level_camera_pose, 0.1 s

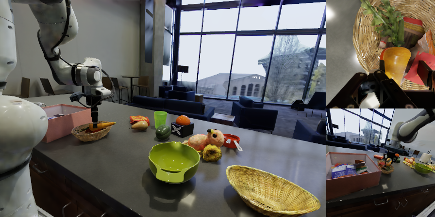R -358 303 816, -2 100 0, -40 0 92, 54. Camera 382, 1 23 97, 100 -4 0
R411576454498600500460500592054

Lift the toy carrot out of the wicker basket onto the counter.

R411575452500600500460501592054
